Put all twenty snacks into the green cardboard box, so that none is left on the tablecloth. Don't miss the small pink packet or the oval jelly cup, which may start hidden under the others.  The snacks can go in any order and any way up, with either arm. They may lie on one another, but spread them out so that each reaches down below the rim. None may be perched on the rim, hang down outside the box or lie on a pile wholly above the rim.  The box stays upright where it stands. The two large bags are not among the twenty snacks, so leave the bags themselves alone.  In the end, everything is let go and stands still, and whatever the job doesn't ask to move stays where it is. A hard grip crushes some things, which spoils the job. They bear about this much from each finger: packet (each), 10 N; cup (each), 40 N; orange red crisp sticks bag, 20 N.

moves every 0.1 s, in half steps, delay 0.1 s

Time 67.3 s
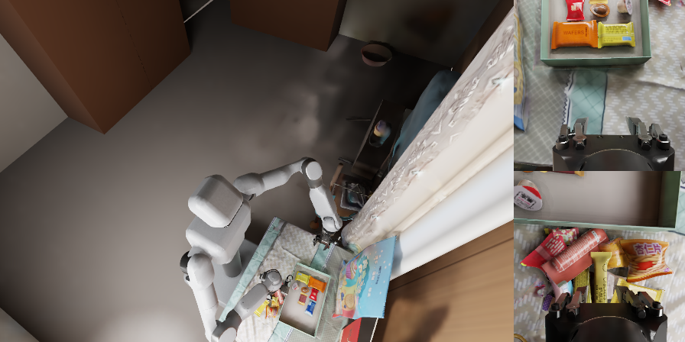C557 R519954315496599491467490406039e457857263 L598934381491598483409498541056e567795445

R496510500500500500495e529470482
R502504492497500499495
R501506497
R500506500e525476491
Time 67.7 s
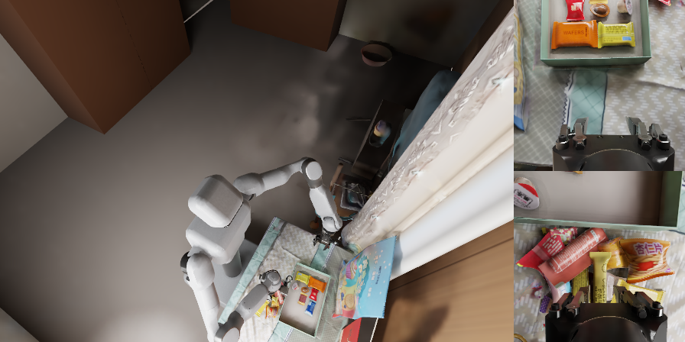C557 R518956315496599490467490406034e461854261 L598934381491598483409498541056e567795445

R501506502e532470487
R504504495
R502504499
R499504503
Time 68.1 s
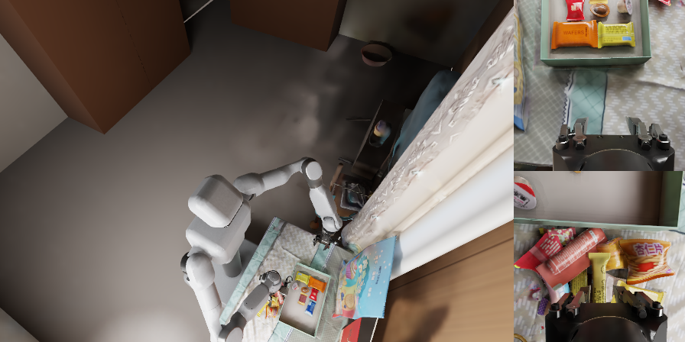C557 R518957314496599490467490406033e465850259 L598934381491598483409498541056e567795445

R501504502e522480495
R501504502e527474492
R504500498
R501502502
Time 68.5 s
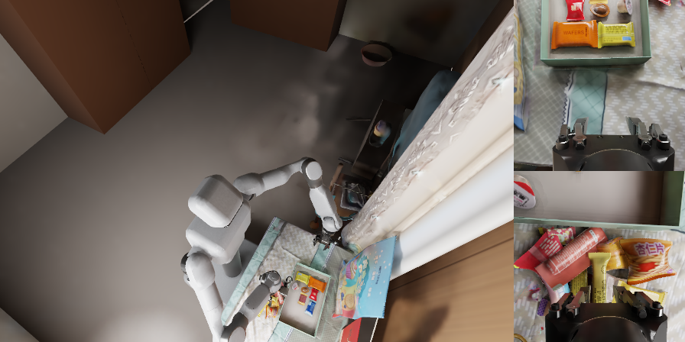C557 R518958314496599490467490406033e467847259 L598934381491598483409498541056e567795445

R500504504
R501504502e515488499
R501504502e517484498
hold
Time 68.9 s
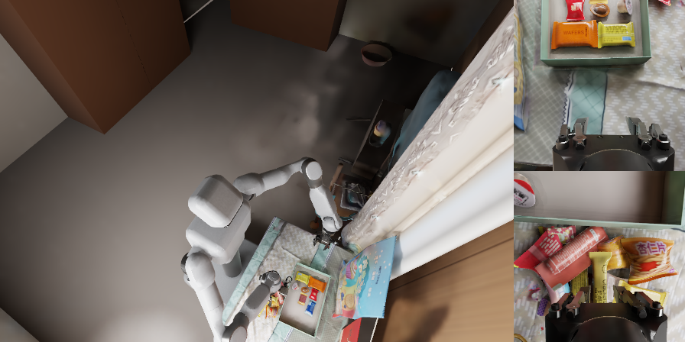C557 R518958314496599491466490406033e469846258 L598934381491598483409498541056e567795445

R501502502
R499504503
R499504503
R499504503e511490499
R499504503e513490500
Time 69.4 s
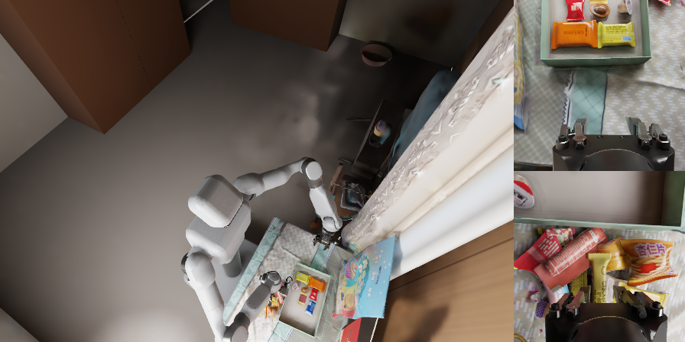C557 R518959314496599490467490406033e470845258 L598934381491598483409498541056e567795445

R502502499
R502504499
hold
hold
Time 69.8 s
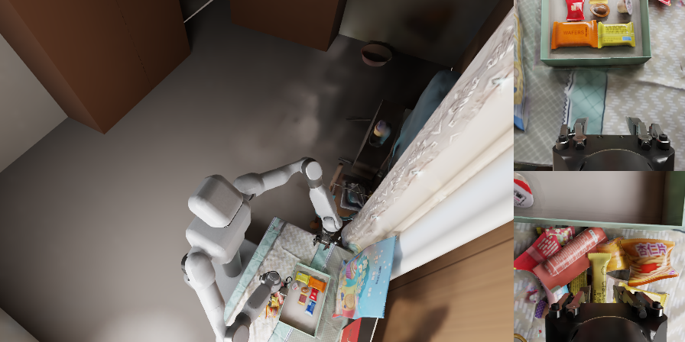C557 R518960314496599490467489406033e471844258 L598934381491598483409498541056e567795445

hold
hold
hold
R500502500500498500495
R498502501500498500495
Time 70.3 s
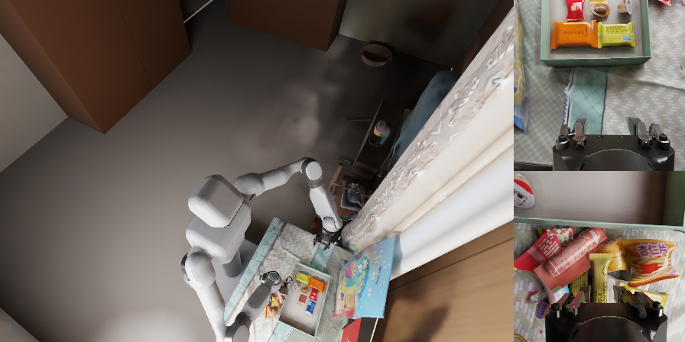C557 R519960314496599490467490406032e472844258 L598934381491598483409498541056e567795445

R500500500500500500495
R500500500500500500495
R500500500500500500495
hold
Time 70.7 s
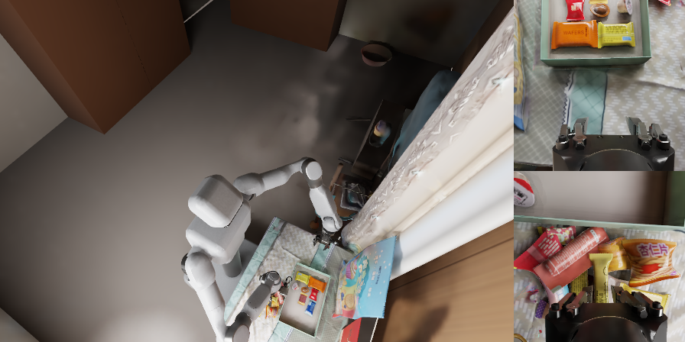C557 R518960314496599490467490406026e472844258 L598934381491598483409498541056e567795445

hold
hold
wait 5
R501476502
R502452504
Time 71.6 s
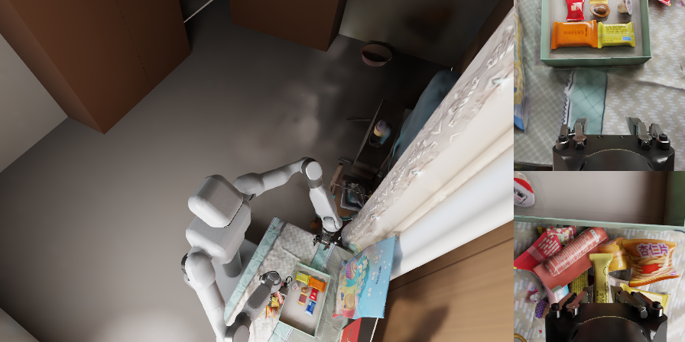C557 R518959314496599490467490406025e472843258 L598934381491598483409498541056e567795445

R517418502
R526398502
R523432501
R510478501
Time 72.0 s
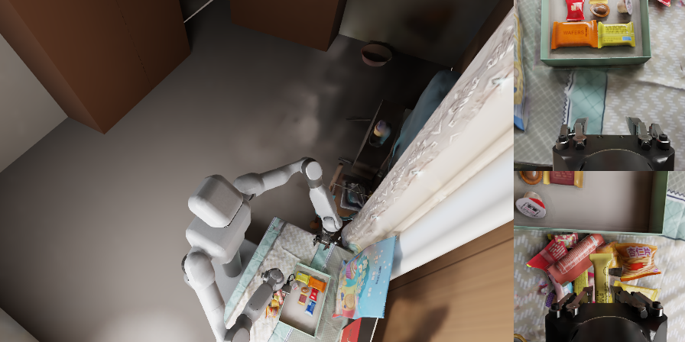C557 R521944315496599490467490406025e473838255 L598934381491598483409498541056e567795445

R495500498
R495500498
R495500498
R497500499
hold
